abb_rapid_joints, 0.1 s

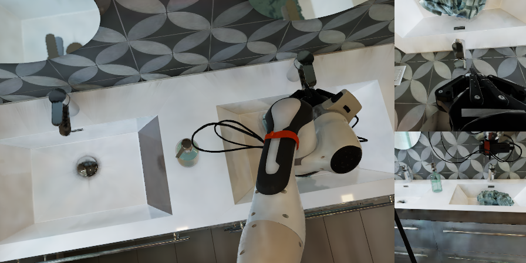R joints -1 13 -15 -110 61 158 -73, 724 -183 327, 71 9 -69, -14 99 -1, 0. Camera 294 74 1375, 25 3 -97, 12 -99 0
MoveAbsJ [-1.2,13.3,-14.7,-110.4,61.1,157.9,-72.9], vmax, fine, tool0;
g_MoveTo 0.0;

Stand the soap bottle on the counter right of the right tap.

MoveAbsJ [2.9,1.8,-14.2,-124.0,57.1,166.1,-65.8], vmax, fine, tool0;
